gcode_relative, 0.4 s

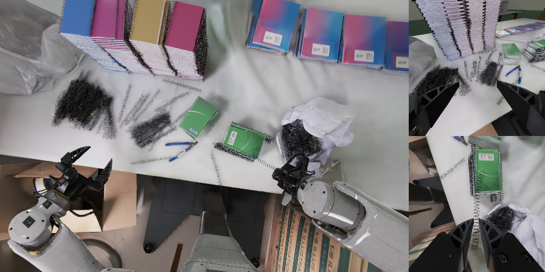R 283 -172 171, 16 14 -98, 95 -28 12, 11. L 254 424 161, 76 -27 -59, -37 -93 -4, 90. Camera 333 83 931, 4 1 -100, 14 -99 -1

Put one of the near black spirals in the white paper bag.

T1 G91 G1 X39.3 Y-42.0 Z63.6 A-8.4 B-6.3 C-7.2 S0.0
